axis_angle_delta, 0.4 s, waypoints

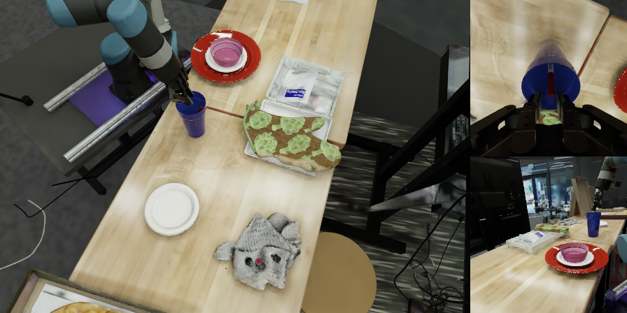R 387 -21 183, 25 21 -95, -64 77 0, 21. Camera 858 -348 900, -30 34 -89, 75 67 0

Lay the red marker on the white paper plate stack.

position: 1.1 1.4 -5.0; rotation: -0.02 -0.02 1.00 1.7; gripper: 2.1
